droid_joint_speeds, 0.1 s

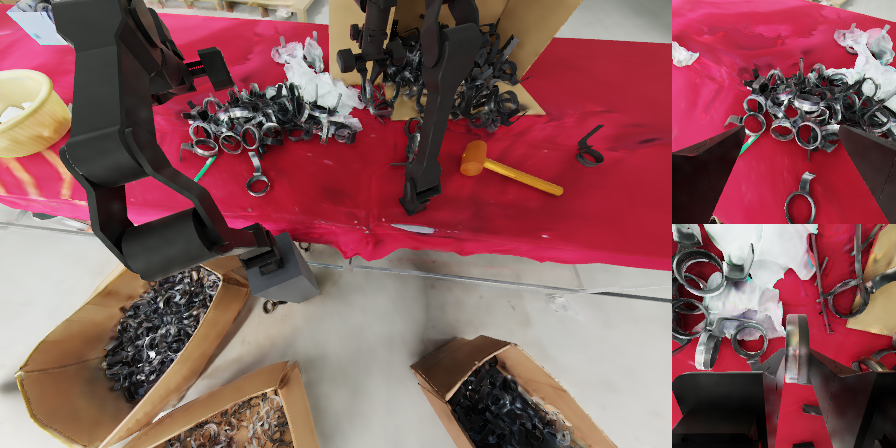R joints 0 111 106 -81 1 8, 379 -234 160, 8 -2 -100, -14 -99 1, 16. L joints 0 71 73 -44 1 1, 354 229 270, 75 -1 -66, -1 -100 0, 86. Camera -187 109 546, 37 -16 -92, -39 -92 0

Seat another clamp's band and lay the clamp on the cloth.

[0.76, -0.51, -0.48, 0.19, 0.21, -0.99, 1.00, 0.00, 0.00, 0.00, 0.00, 0.00, 0.00, 0.00]
